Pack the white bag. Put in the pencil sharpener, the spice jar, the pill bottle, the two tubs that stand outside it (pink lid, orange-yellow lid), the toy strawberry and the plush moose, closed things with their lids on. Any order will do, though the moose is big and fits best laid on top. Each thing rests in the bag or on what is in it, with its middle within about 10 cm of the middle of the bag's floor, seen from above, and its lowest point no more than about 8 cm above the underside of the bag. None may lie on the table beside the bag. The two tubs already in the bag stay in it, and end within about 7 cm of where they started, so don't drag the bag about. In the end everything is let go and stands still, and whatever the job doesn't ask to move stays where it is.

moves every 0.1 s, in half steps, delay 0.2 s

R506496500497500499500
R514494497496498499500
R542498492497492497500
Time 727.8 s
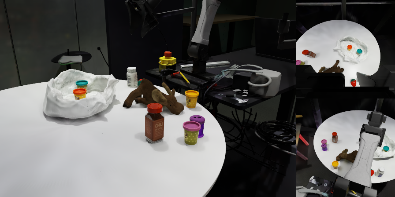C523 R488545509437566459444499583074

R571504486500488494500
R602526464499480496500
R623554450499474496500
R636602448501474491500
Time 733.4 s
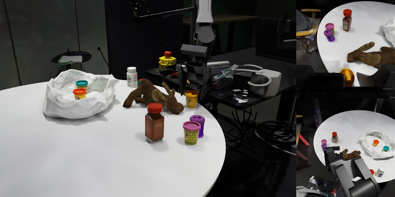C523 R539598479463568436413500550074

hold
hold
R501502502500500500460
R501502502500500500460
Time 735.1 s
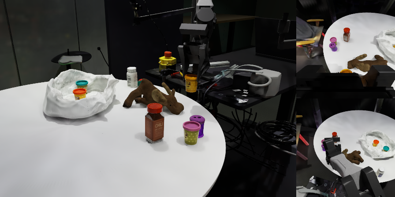C523 R535574474461562432414504552047

R371446543520518496490
R358478531516518497490
R353498516509518497490
R356506513508516497490
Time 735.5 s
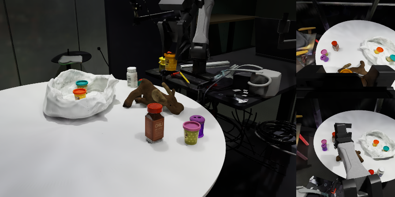C523 R511559478450562440425502566047

R355500509504516499490
R349488504501518502490
R348484505499520503490
R350490506500522500490
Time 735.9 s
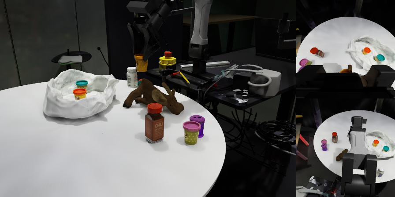C523 R485563482444567451435501576047

R356498511503522497490
R357500514505522496490
R360504516504524494490
R358506518504526494490
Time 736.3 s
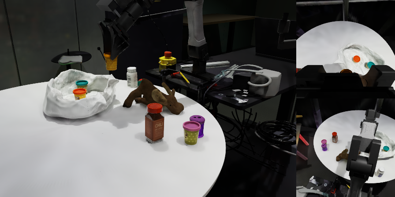C523 R457561483436565460447501585047

R359508520504528494490
R365532520504528492490
R370558523505530490490
R391588520504528492490
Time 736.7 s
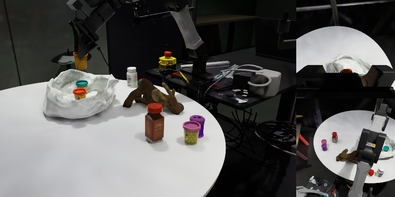C523 R430560483430563466458501591047

R406610515503524495490
R447622512503518495490
R465616503499512498490
R486604503499508498490
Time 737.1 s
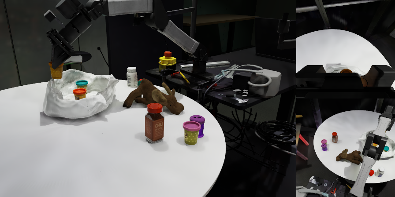C523 R412575484427563474467501595047

R509632508504506488490
R534648514511504475490
R534626514509504478490
R519576506504504488490
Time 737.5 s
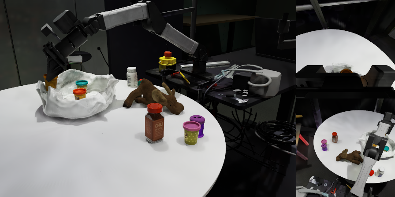C523 R410588485426563476469501595047

R516552503503504491490
R516548505503504491490
R516548505503504491490
R516548505503504491490
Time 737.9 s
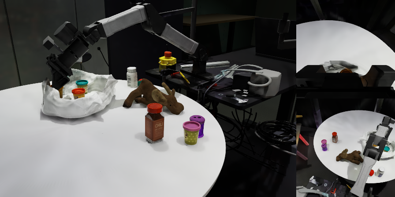C523 R411592485427565476469501595047

R518548504502504489490
R519548506504504488490
R519546506504504488490
R517542507505502490490
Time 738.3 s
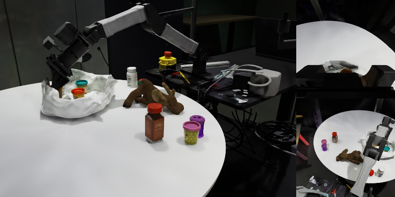C523 R411593485427564476470501595047

R513534506506502492490
R508516506504502494490
R508516506504502494490
R508516506503500495490
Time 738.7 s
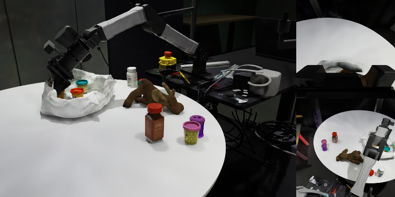C523 R412596486428566478471501596047

R509516503503500495490
R509516503503500495490
R509516503503500495518
R508516506503500495518
R508516506503500495518
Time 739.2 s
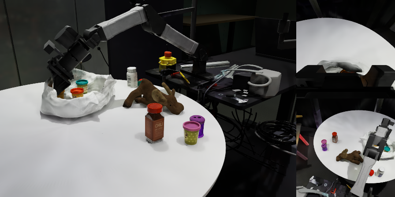C523 R412596486428566478471501596047

R508516506503500495500
R508514506502500493500
R508514506502500493500
R508514506502500493500
